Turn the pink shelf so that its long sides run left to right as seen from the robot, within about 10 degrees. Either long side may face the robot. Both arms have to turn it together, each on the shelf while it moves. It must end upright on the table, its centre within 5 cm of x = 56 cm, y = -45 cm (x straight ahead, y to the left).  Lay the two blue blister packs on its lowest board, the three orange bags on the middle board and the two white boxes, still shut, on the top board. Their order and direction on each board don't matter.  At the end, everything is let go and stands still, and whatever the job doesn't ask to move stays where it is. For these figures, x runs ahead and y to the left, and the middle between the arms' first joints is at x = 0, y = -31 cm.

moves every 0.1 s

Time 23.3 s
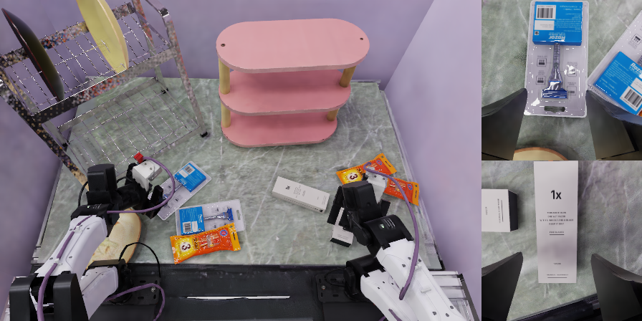C559 R581723341522577559594499466080 L447721360557554562574499433069

R499537498
R500533501
R499531502
R500529501
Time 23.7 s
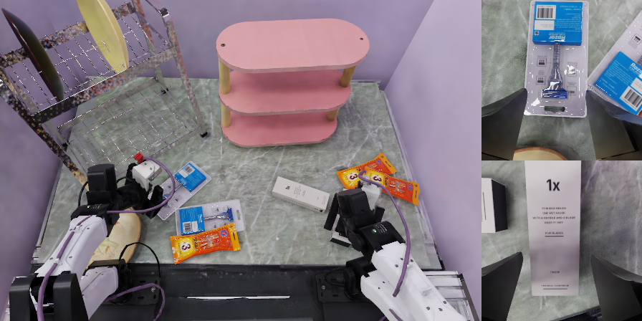C559 R581732341522578559594499465080 L447721360557554562574499433069

R500522501
R500518501
R500515500
R501514498
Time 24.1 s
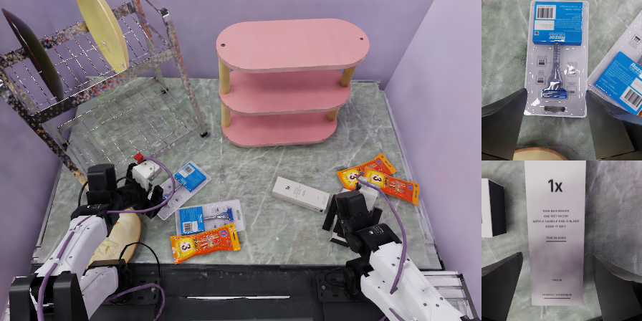C559 R581734342522577560594500465080 L447721360557554562574499433069

R501512497498500500460
R501511496498500500460
R501511496498500500460
R501511495497500500460
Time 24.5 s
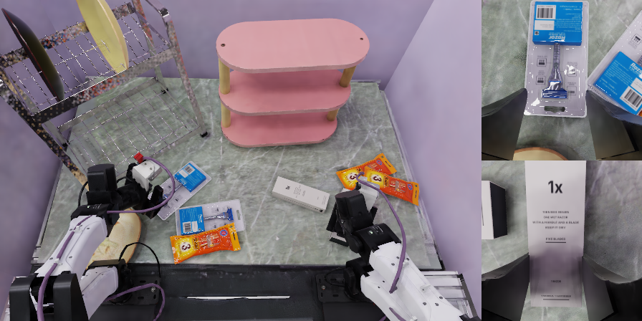C559 R581734342522576561594501465055 L447721360557554562574499433069

R501511495497500500460
R501510495497500500460
R501497495
R501484494
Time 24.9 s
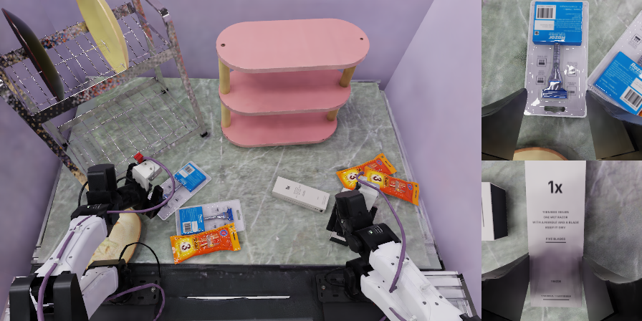C559 R581734343522576561594500465055 L447721360557554562574499433069

R500465494
R500446495
R498451500
R498466501
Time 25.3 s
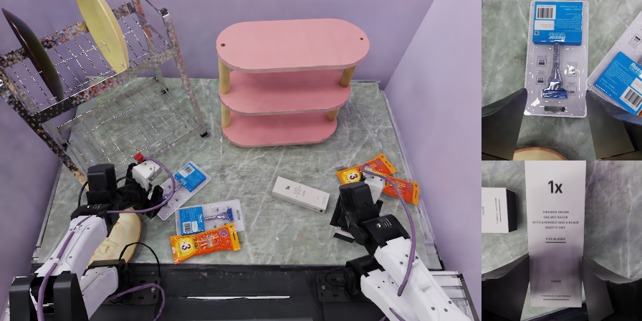C559 R581723342522577559594499465055 L447721360557554562574499433069

R500486497
R500493496
R499490501
R498489503503499502490
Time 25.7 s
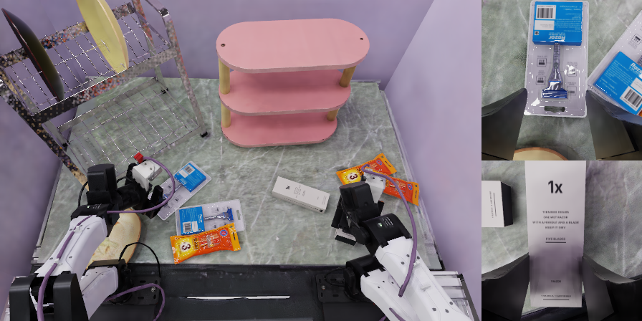C559 R581723340523579556594497466055 L447721360557554562574499433069

R498489505504500502490
R498489505504500501490
R499493504
R499497502
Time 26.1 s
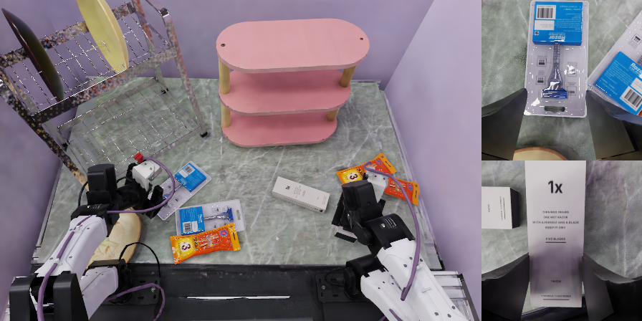C559 R581720341522578559594500466055 L447721360557554562574499433069

hold
hold
hold
R497484511503498499507
R492467522506496498500
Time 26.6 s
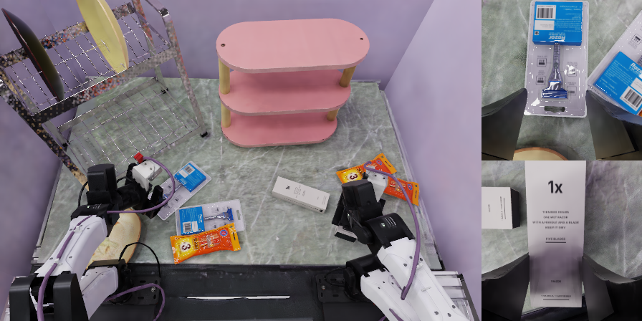C559 R580719342521578559594500466055 L447721360557554562574499433069

R487447531510493497500
R485436535512491495500
R486433533513491494500
R488432530513491494500
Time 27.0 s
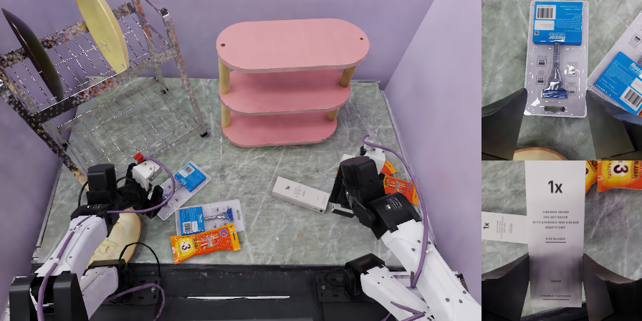C559 R574699353517570570597503474056 L447721360557554562574499433069

R490434527512491494500
R490435526512491494500
R489435528512491494500
R487435530512491494500
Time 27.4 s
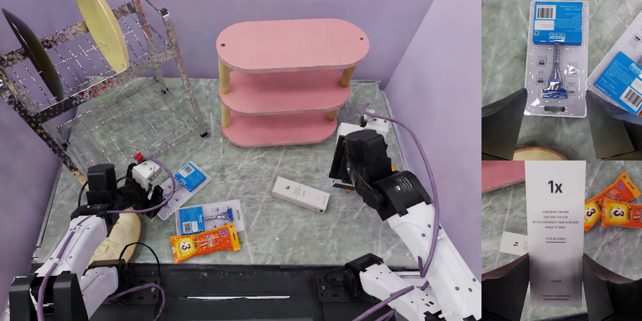C559 R570679362513561578598502482056 L447721360557554562574499433069

R485436533512491494500
R485436535512490495500
R483439539512490496500
R482440543512489497500
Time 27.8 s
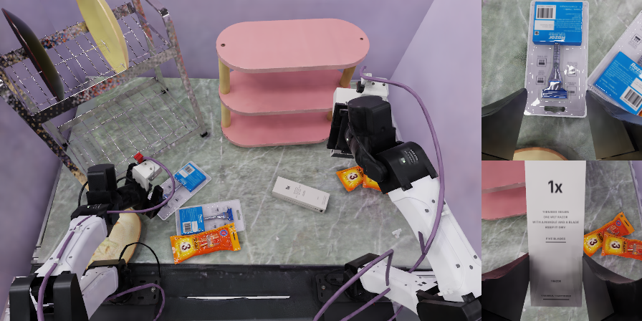C559 R565660373508552585600500490056 L447721360557554562574499433069

R478442549512488498500
R477443553513488500500
R477446558514488501500
R477449560514488501500
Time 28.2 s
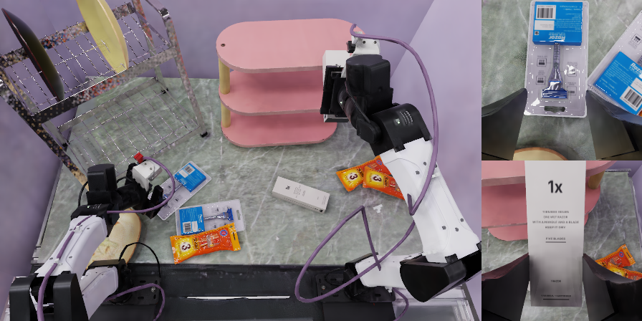C559 R559647389501546589600499499056 L447721360557554562574499433069

R479456556513489501500
R480461551512490501500
R485469538510491502500
R488472536510492502500
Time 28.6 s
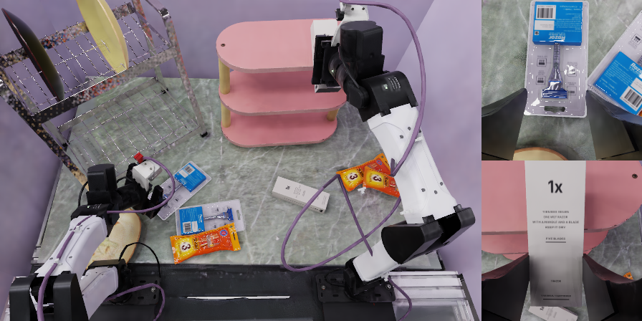C559 R554640403496542591600498505056 L447721360557554562574499433069

R489474537510493502500
R490479543509495502500
R490486547508495502500
R493496544507496502500
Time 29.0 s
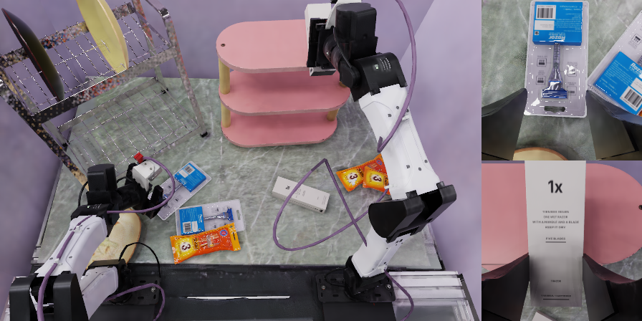C559 R552639416493540591600499508056 L447721360557554562574499433069

R495501537507497502500
R496497526507497502500
R496496520507497501500
R496499519506497501500
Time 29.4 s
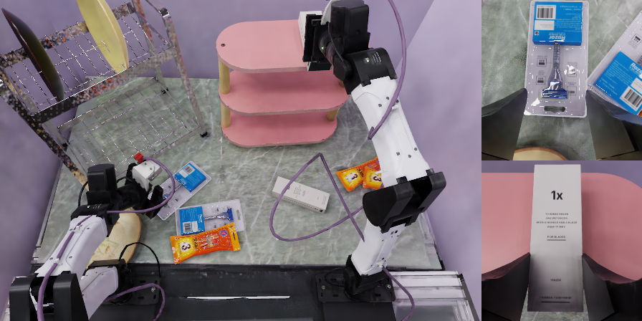C559 R551641423492538592600499509056 L447721360557554562574499433069

R497503518506497501500
R498503515505498501500
R499506514504498500500
R499508513502498500500
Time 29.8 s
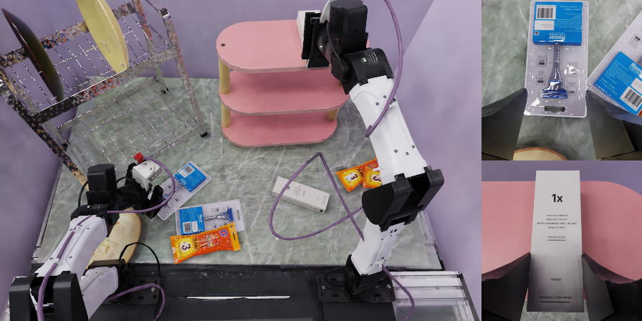C559 R550641425492536593600500509056 L447721360557554562574499433069

R498510514502498500500
R498511513
R499513513
R499515513
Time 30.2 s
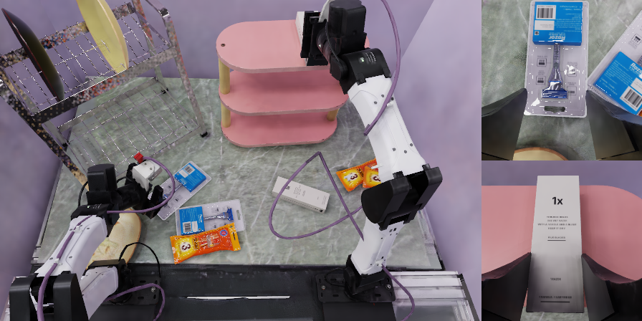C559 R550641427492534594600500509056 L447721360557554562574499433069

R499515512
R499515510
R500515508
R500515507498497499500
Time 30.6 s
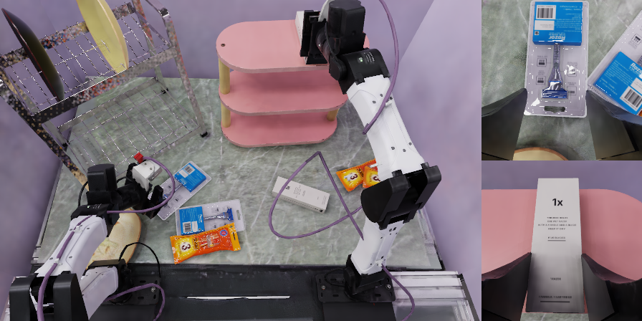C559 R550642429492533594600500509056 L447721360557554562574499433069

R500515506498497499500
R500515506498498499500
R500515505
R499515503497498499500
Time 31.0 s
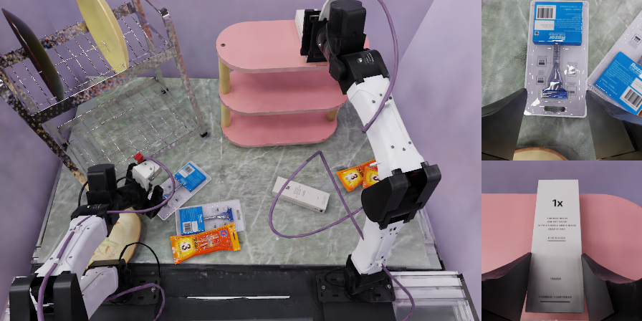C559 R550641430491530595600500510056 L447721360557554562574499433069

R499514500496499499500
R500514499495499499500
R499514497495499499500
R500514497495500499500
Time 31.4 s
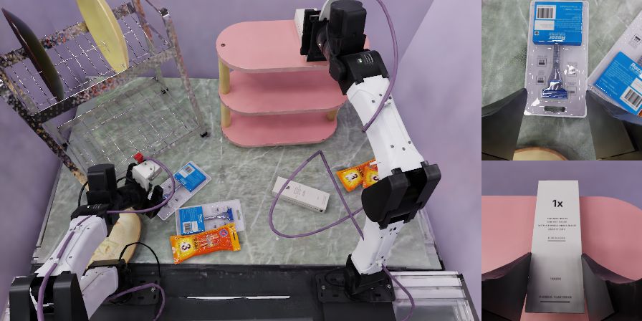C559 R550642431490529595599500510056 L447721360557554562574499433069

R500514497495500499500
R500514497494500499500
R500513496494500499500
R500512497495500499500
R500512497495500499500
R500511497495500499500
R500511497495500499500
R500511497495500499500
R500511497495500499500
R500511497495500499500
R500511497495500499500
R500511497495500499500
R500511497495500499500
R500511497495500499500
R500509497495500499525
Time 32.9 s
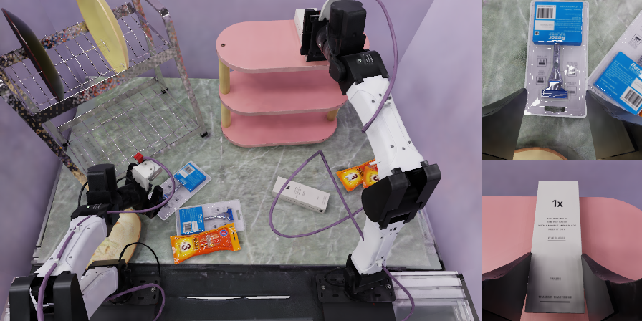C559 R550643431490531595599500510058 L447721360557554562574499433069

R500506497495500499525
R499497500499500500519
R500500500500500500500
hold
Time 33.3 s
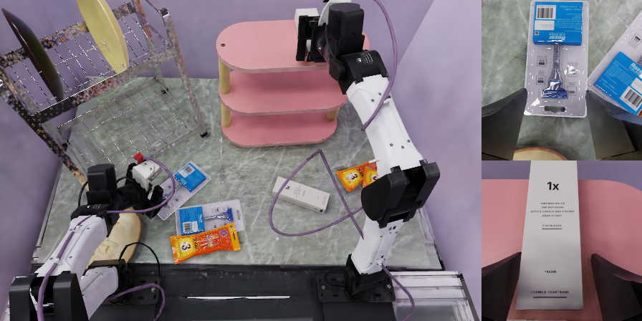C559 R551647430491536593600500510080 L447721360557554562574499433069

hold
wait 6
R500488493 L499514502
R501476487 L499529505
R502475472 L499535504
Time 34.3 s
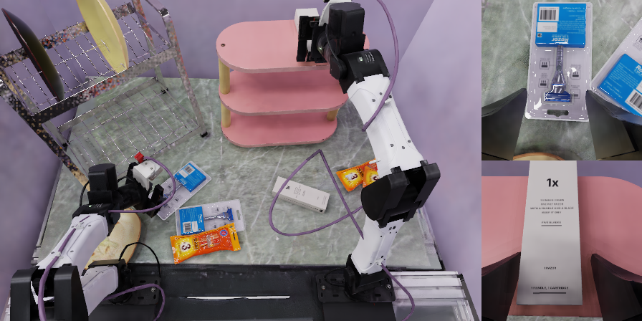C559 R552647428491539592600500509080 L447725361557554562574499433069

R503474460 L500534500
R503474455505500500500 L499523500
R501479449506496500500 L499512504506500500500
R494484450508491501500 L499512503504500500500
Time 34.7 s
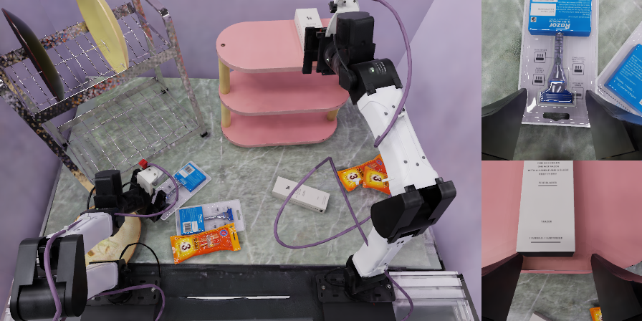C559 R554647416491543590599500510080 L447733362557555561574498433069

R490487463509490501500 L500512499
R484493470511486502500 L500512497
R477478481519483505500 L500512497
R478462487525484507500 L500512495
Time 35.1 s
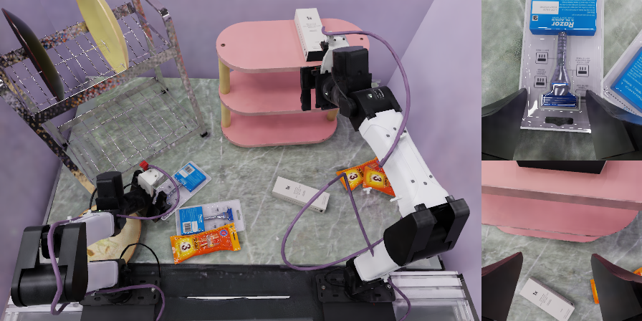C559 R553667402483559579598499521080 L447735363557553563574499433069

R475452495530482510500 L500510494
R473451505534481512500 L500510492
R474455509533482511500 L499510491
R475462512532482511500 L499510490497500500460
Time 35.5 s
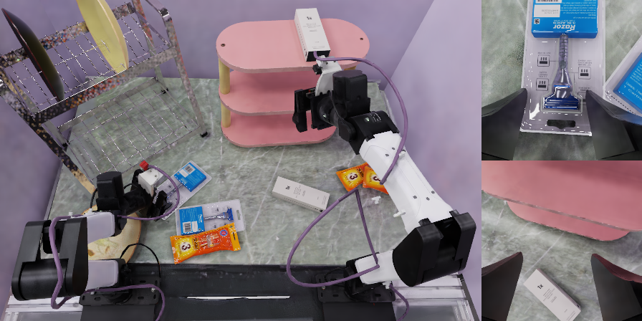C559 R547676396467556576593504537080 L447735364558552563574501433064

R475461515533481511500 L499510490497500500460
R480454516533484511500 L500510489497500500460
R484440517533488510500 L500508491496500500460
R487426520533493509500 L500508491496500500460
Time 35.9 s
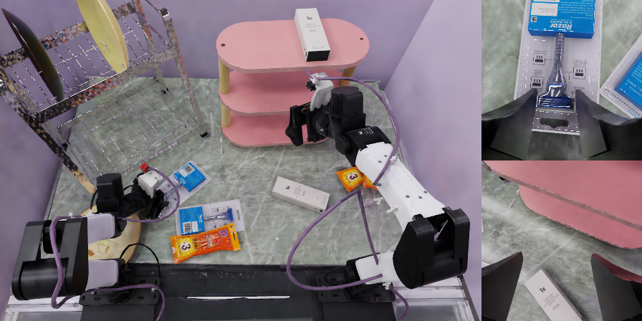C559 R544686395455553572587509548080 L447736363557551564573502432046

R490421520532496508500 L500507492495500500460
R494425518530498507500 L500507492495500499490
R495429517528499506500 L501507492495499499490
R496430517527499506500 L501507492495499499490
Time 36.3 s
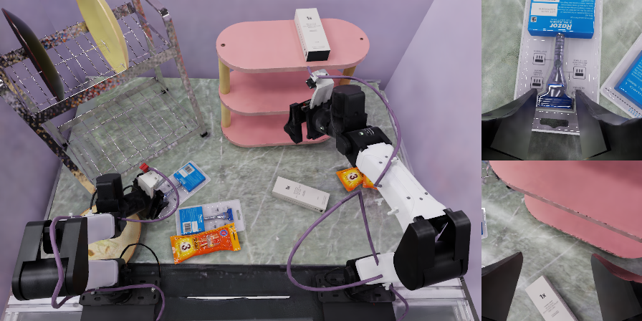C559 R542682396452548574586507551080 L447736363558551564573503432046

R496434516526499506500 L501506492495499499490
R496443516522500505500 L501506493495499499490
R497455516518500504500 L501492493495499499490
R497466515514500503500 L501480494496499499490
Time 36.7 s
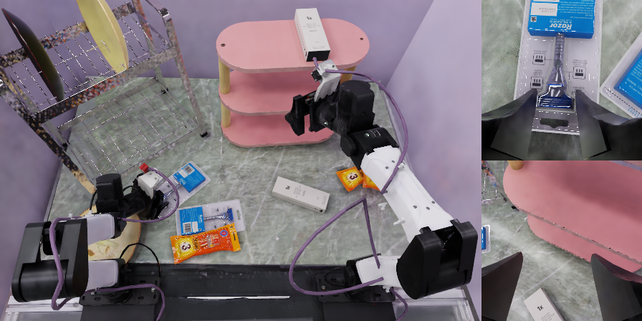C559 R542671397450536579585503552080 L447735362558552563573501432044

R498478512510500503500 L501477495496499500490
R499487508507500502500 L500471502499500500460
R499493506504500501500 L499467512503500501460
R499497504 L497463517506500501460
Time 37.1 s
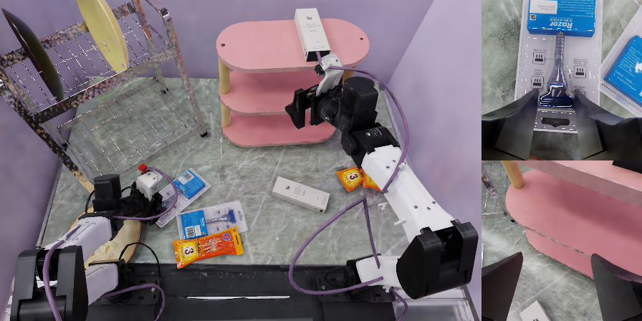C559 R542666400450528582585501552080 L448733356558558557574492433042

R499501502 L498462520509500502490
R499503501 L498462523512501502490
R500504501 L498461525514501502490
R500504500 L498460528515501502490
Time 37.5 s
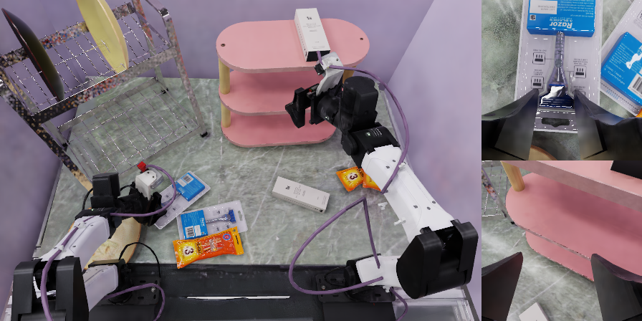C559 R541666400449528582585500552080 L448731354558561554574488434042

R500504500 L498458529516501502490
R500503500 L498457531517501502490
R500502499 L498458532518501502490
R500502499 L498460532518501502490
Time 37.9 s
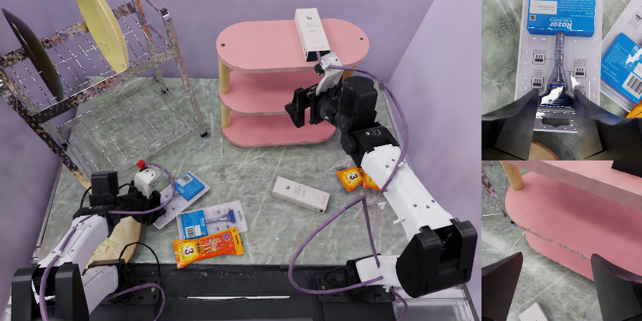C559 R541666400450528582585500552080 L448729353558562553575487435042

L498462532518501502490
L498463533518501502490
L498463534519502502490
L498463534520502502490
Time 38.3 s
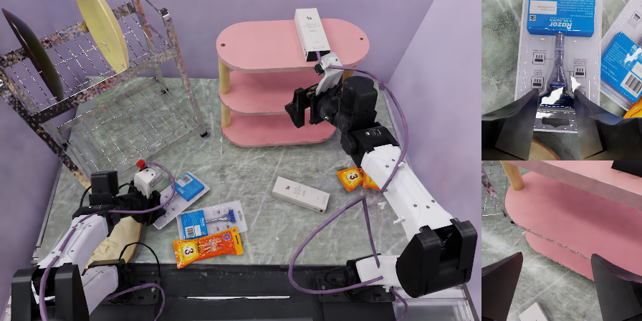C559 R541666400450528582585500552080 L447729353557562553575486435042

L498463534520502502490
L499466531519502502490
L499473526516502502490
L499483518512501501490
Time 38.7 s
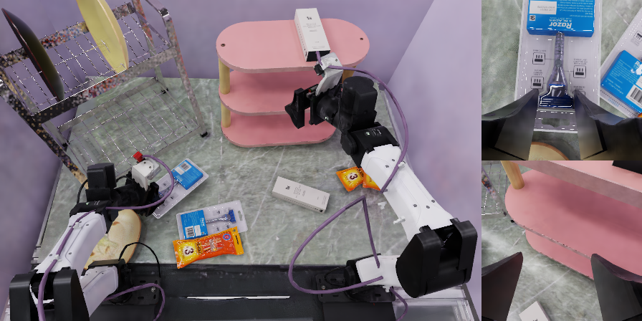C559 R541666400450529581585501552080 L447722358557557559575494434042

L499491511508501501490
L500495506505501500490
L501498503
hold
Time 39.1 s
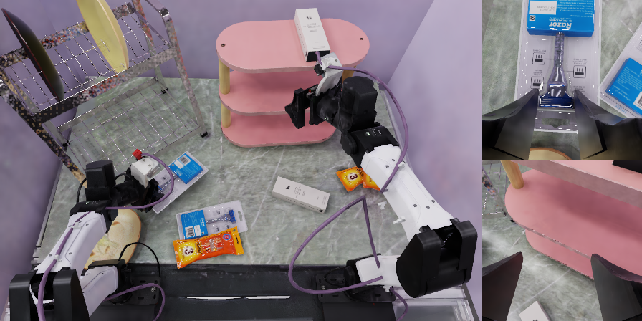C559 R542666400450529581585501552080 L447720362557554563574500433042

L502501499
L502502497
L502503497
L501503497
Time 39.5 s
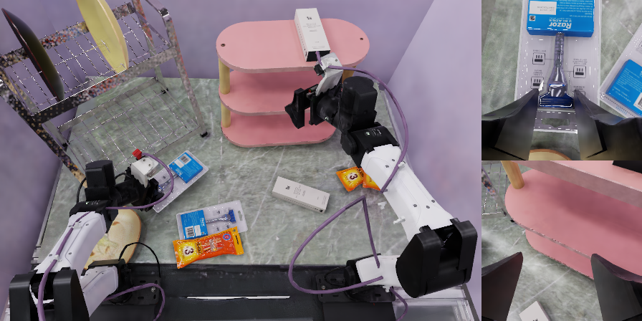C559 R542666400450529581585501552080 L447719362557553563574500433042

L501503497
L500503497
L500503497
L500503497
L514503503499496500490
L528503509499492499490
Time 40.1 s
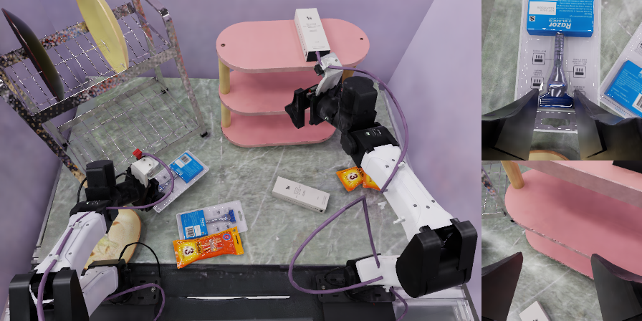C559 R542666400450529581585501552080 L449719362558553562573499432042

L526503510499491499490
L526500513500486500490
L523498517501480500490
L522497517501480501490
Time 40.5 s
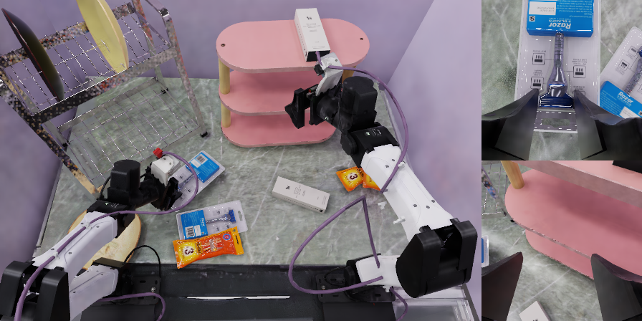C559 R541666400450529581585501552080 L462720362557554562575498434042

L527494515502480500490
L524491518503476500490
L522486520505476500490
L529479523507476498490
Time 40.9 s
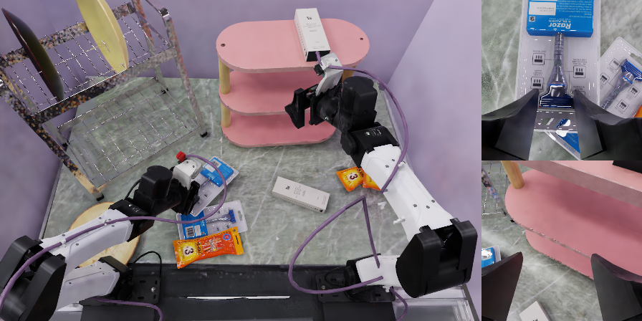C559 R541666400450529581585501552080 L472723360549558565580498440042

L530474527510473497490
L529474528510474496490
L532477528511473495490
L531479531512472495490
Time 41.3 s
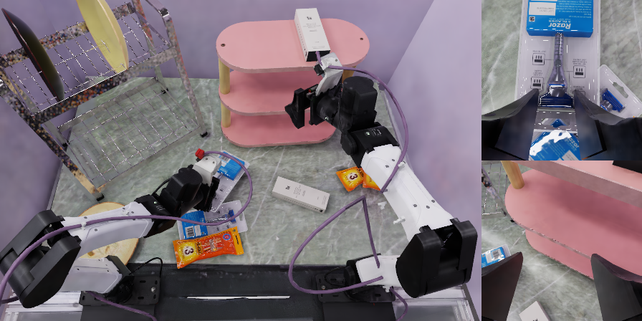C559 R541666400450529581585501552080 L484721363539557572588501452042

L534479532513471495490
L536480534514472495490
L534480537515472494490
L531482538515472494490
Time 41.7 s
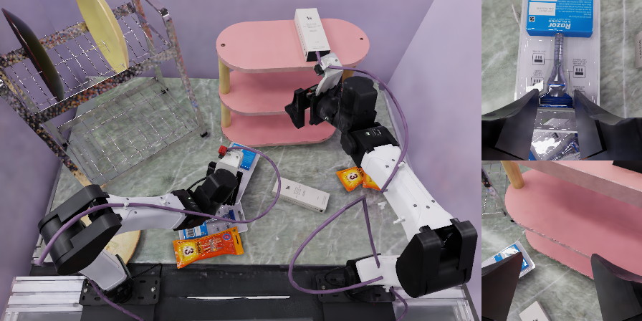C559 R542666400450529581585501552080 L498721369527552581594503467042

L529485538514473494490
L528486538514475495490
L523486535513477496490
L522488535513478497490
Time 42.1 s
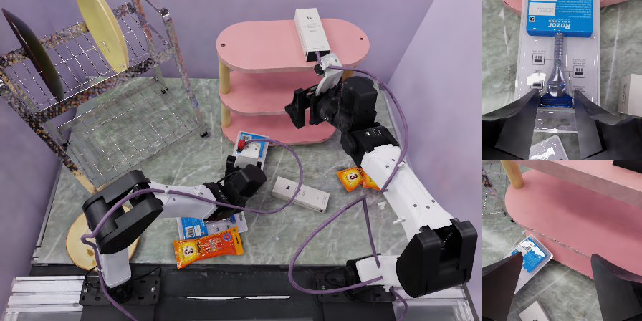C559 R542666400450529581585501552080 L509722379515545588598502482042

L521490535512479497490
L513491527511482498490
L510494525509483500490
L508496524509483501490
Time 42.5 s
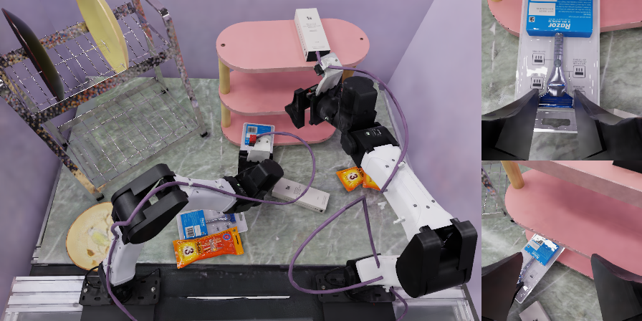C559 R542666400450529581585501552080 L517723387507540591600500492042

L513495529509484501490
L513497529508484502490
L507499527507485503490
L503498527507485503490
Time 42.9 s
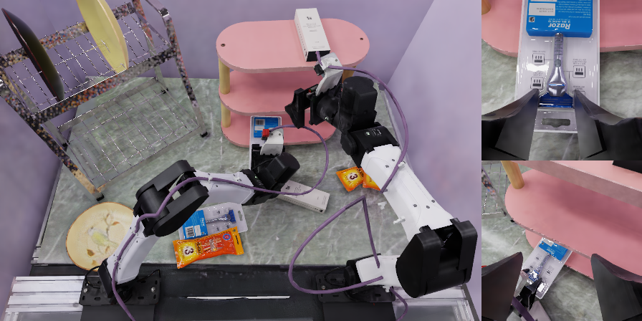C559 R542666400450529581585501552080 L525725394502537593600499498042

L497497532506486503490
L492497535506487503490
L488495529505489503490
L483496529505490504490
